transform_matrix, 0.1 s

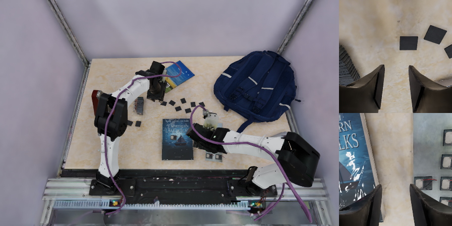R 198 -98 56, 57 1 -82, -13 -99 -10, 39. L 432 117 59, 35 -12 -93, -23 -97 4, 36. Camera -156 21 970, 49 3 -87, 1 -100 -3
right matrix: 0.808 -0.129 0.574 0.198 -0.163 -0.987 0.007 -0.098 0.566 -0.099 -0.819 0.056; gripper: 0.039
left matrix: 0.909 -0.233 0.346 0.432 -0.203 -0.972 -0.122 0.117 0.364 0.041 -0.930 0.059; gripper: 0.036

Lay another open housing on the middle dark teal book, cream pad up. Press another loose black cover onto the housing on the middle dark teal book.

right matrix: 0.831 -0.068 0.552 0.188 -0.086 -0.996 0.006 -0.130 0.549 -0.052 -0.834 0.034
left matrix: 0.928 -0.258 0.268 0.451 -0.245 -0.966 -0.081 0.089 0.280 0.010 -0.960 0.033
